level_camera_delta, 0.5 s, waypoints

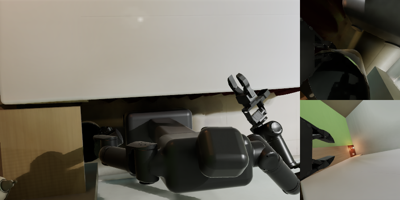R 613 1265 24, -55 -3 83, -25 96 -13, 51. L -23 1852 -316, -21 98 5, -83 -15 -54, 9. Camera 2147, 16 99 -7, 99 -16 0

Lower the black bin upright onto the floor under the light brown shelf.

R500500500500500500501 L475509500497523496491
